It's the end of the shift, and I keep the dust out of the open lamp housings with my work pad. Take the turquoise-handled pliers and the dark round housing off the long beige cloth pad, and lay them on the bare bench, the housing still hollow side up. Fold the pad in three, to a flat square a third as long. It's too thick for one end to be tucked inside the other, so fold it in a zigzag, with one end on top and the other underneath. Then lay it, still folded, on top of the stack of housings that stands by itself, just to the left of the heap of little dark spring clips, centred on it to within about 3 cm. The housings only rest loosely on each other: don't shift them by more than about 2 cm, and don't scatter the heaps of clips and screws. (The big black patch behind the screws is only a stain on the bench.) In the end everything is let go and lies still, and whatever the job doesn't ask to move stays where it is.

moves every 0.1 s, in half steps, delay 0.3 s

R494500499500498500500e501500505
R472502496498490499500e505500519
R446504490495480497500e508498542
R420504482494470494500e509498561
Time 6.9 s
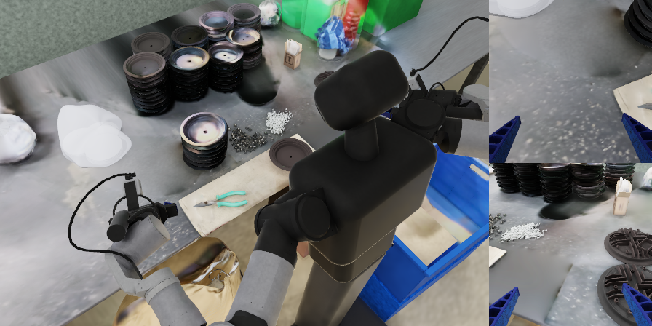C551 R616710494418529550552500585104e681660399 L434713387480561576596498527104e493674287

R403506472493462492500e508496578
R391506461494454490500e504492594
R386508449494450487500e497490606
R388510438496448484500e487486612
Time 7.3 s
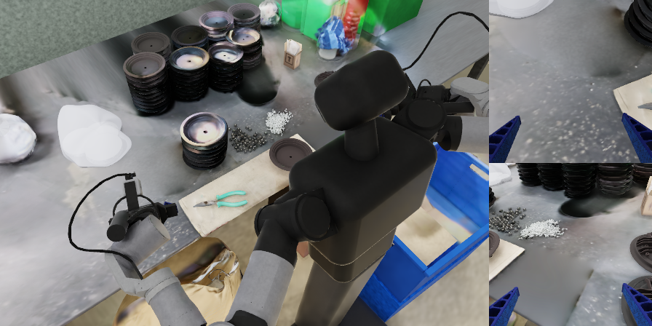C551 R601712490412535531534503594104e682659411 L434713387480561576596498527104e493674287

R394512428499444478500e473480616
R405514420503444474500e460474618
R418516418506446473500e448468611
R434520418510448471500e436464604
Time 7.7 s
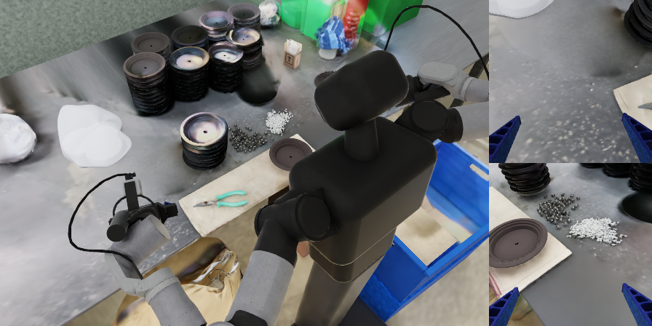C551 R578715478412547495497506600104e678656433 L434713387480561576596498527104e493674287

R447520424514450471500e428462595
R459520431517452470500e421460582
R472520440520456472500e417458568
R480520450520462477500e422462552
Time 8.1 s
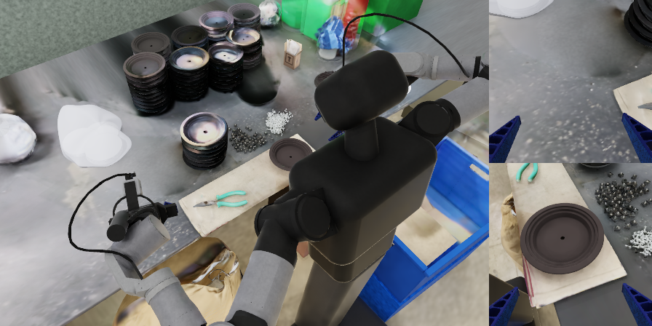C551 R563719461432566468461504592104e666649454 L434713387480561576596498527104e493674287

R487520458519468479500e424460540
R493518468520474481500e431464528
R495514476517478487500e443472518
R497508485512484491500e456478512
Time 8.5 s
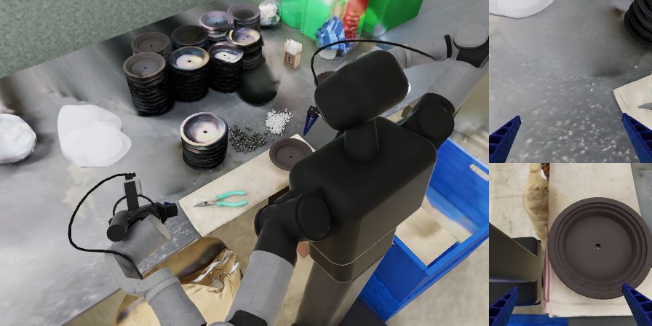C551 R559724450456582463438502578104e650641467 L434713387480561576596498527104e493674287

R498504492507490495500e474488506
R500502496e489496503
hold
hold
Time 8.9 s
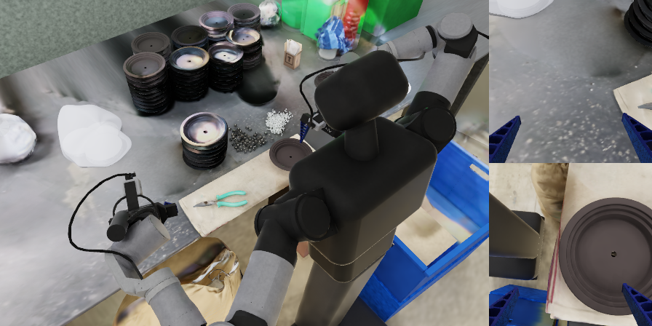C551 R558726447466588466429500570104e641636470 L434713387480561576596498527104e493674287

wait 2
L502500504499502502500e496496502
L512500516495510504500e484488507
L523500532488524509500e468476516
L538502547482534511500e455464527
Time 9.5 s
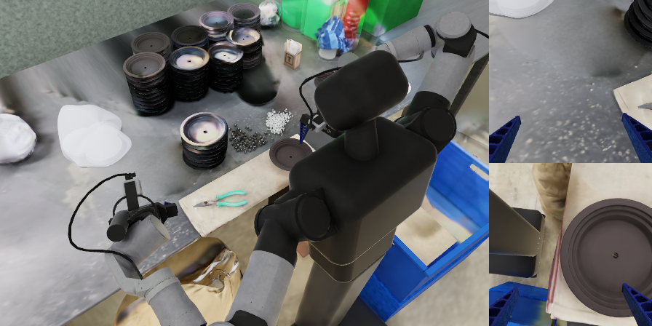C551 R558726447467588466428500570104e640635470 L434713387480561576596498527104e492673288

L547504555480540514500e447454536
L558508556476550518500e444446546
L569514556472556521500e439440558
L576518553470560520500e441436570
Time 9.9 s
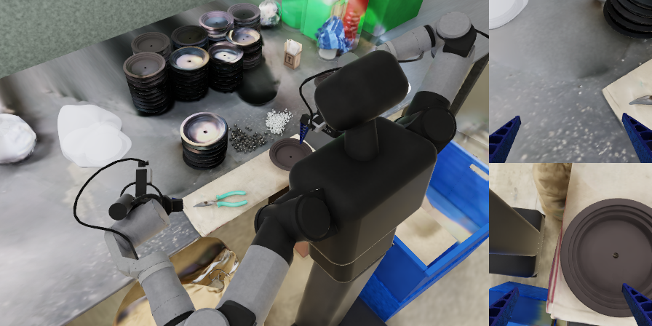C551 R558726447467588466428500570104e640635470 L441714396491569572600509504104e484666294

L583524545468564521500e445432579
L581528532468564523500e455432587
L582530522468564521500e465434593
L577532510467562518500e474438598
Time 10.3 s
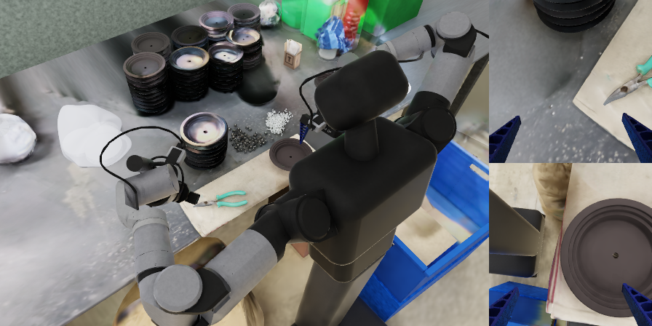C551 R558726447467588467428499570104e640635470 L456717407508583555588520458104e473653308

L571534501467562518500e483444598
L560530493469556517500e494448596
L549526487473550515500e501456586
L539522483474544513500e506466575
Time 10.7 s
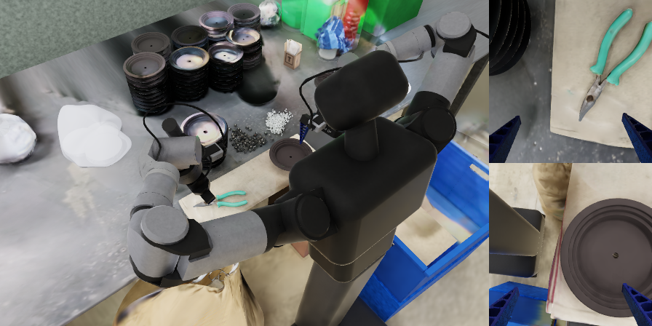C551 R558726447467588467428499570104e640635470 L474725409514596525551515415104e466639329

L531518483478536510500e507474564
L523514488484526507500e509482544
L512508491491514504500e507488525
L506502494497506501500e503496506
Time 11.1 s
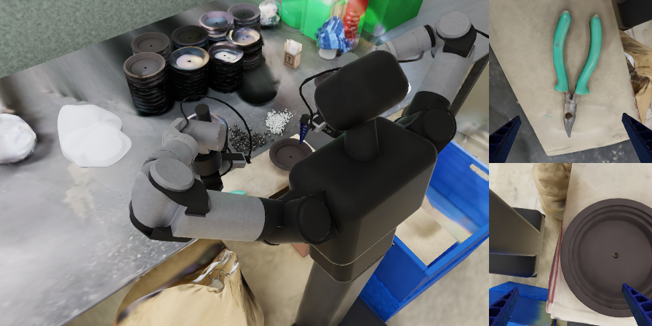C551 R558726447467588467428499570104e640635470 L482729407510599505522502403104e467632343

hold
hold
hold
hold
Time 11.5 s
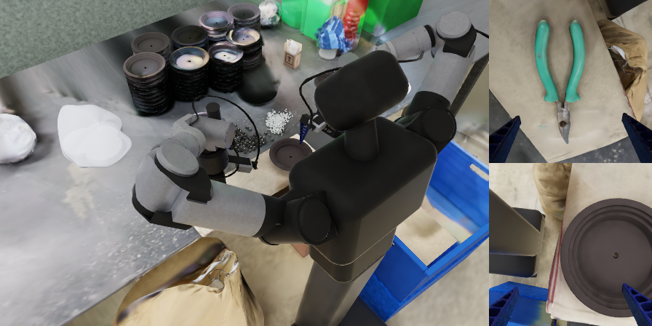C551 R558726447467588467428499570104e640635470 L483730406509600502518500402104e467631348

R494508494500500500460 L506508506500500500474
R491514488500500500460 L510516510500498500474
R492518486499500497461 L511518509500500500486
R492516486498500499480 L510516506
R491514488498502499492 L510516506
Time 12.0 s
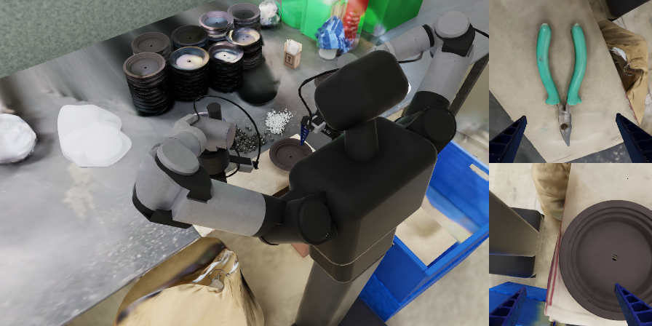C551 R557727446467588467428499570070e638635471 L484731407509600502519500402079e468631349

R493514489 L508514507e492516514
R495510493 L505510503e489518507
R499512495 L505510503
R499514495 L502512501
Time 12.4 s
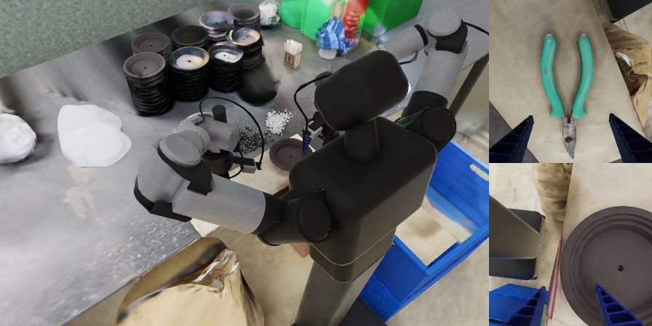C551 R555730443467588467429500570051e634634472 L486734409509600502518500402078e467631352

R499512495 L502512501
R498510496 L502510501
R499510497 L502510501
R499510497 L500510500499498502500e491516504
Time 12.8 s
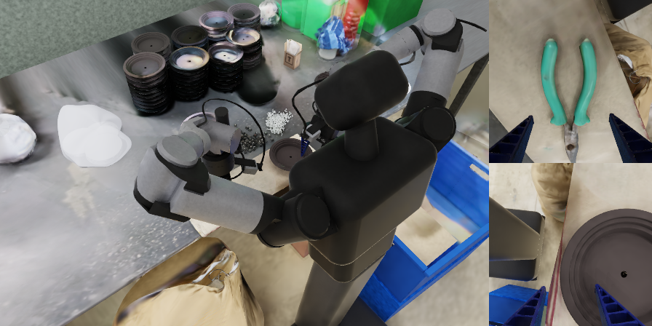C551 R554732442467588467429500570051e632634473 L487736409509600502518501402078e466633354

R499510497 L500510500e492516502
R499508497 L503506499
R499508497 L502506501
R499508497 L502506501
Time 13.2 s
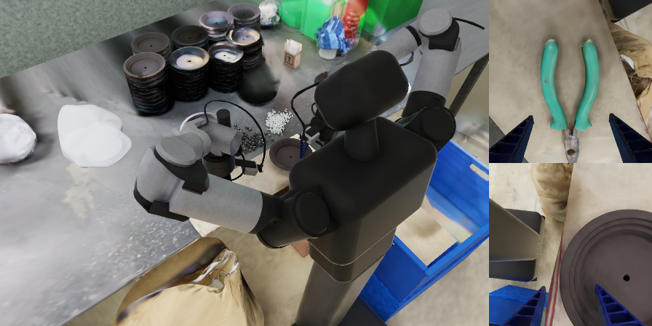C551 R553734442467588467429500570051e630634474 L487738409508600502519500402078e466635355

R499508497 L502506501
R499508497 L502508501
R499508497 L500508500
R499508497 L500508500e493514500
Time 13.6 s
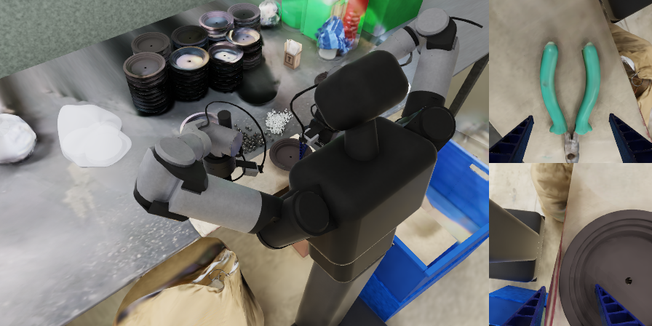C551 R553735441467588467429500570051e629634474 L487739409508600502519500402078e465636355

R501506498 L500506500e493514500
R501506498 L502506501
R499508497 L500506500
R499506497 L500504500
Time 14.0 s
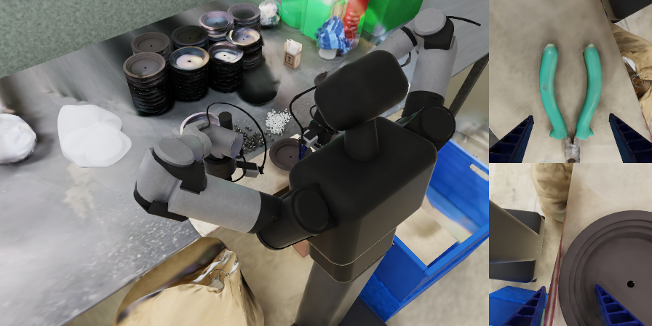C551 R553736441467588467429500570051e627634474 L487740410508600502519500402078e464637356

R501504498 L500502500
hold
hold
hold
